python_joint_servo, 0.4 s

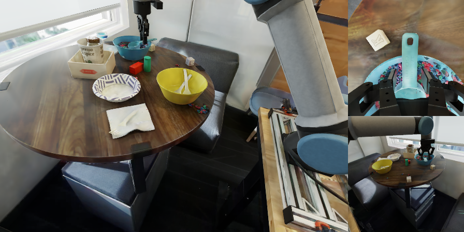R joints -207 -45 51 -96 -92 113, 759 -247 78, -3 -3 -100, -65 76 0, 39. Camera 379 510 357, 17 -73 -67, -94 -32 11
arm.servo_j([-3.613, -0.777, 0.893, -1.669, -1.607, 1.969])
arm.gripper.move(0.039)

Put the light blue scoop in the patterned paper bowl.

arm.servo_j([-3.613, -0.777, 0.900, -1.677, -1.608, 1.969])
arm.gripper.move(0.000)
